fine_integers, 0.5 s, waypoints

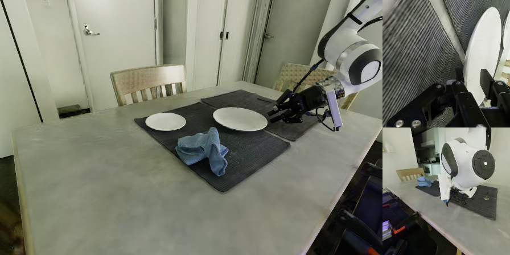R 489 -144 42, 55 62 -55, 37 41 83, 28. Camera 214 506 320, 65 -60 -47, -66 -75 6
48905,-14398,4177,8965,23431,12553,2770

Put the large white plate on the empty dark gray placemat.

51134,-13055,2882,8963,23319,12642,2739
